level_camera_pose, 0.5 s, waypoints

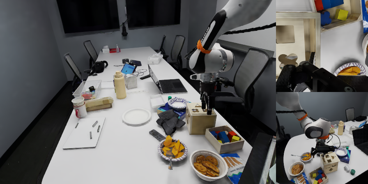R 327 474 699, -3 98 -20, -9 -20 -97, 88. Camera 656, -3 43 90, 100 8 0
R582618425497598480491480403088

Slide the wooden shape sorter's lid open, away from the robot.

R582633425498598479491479403088
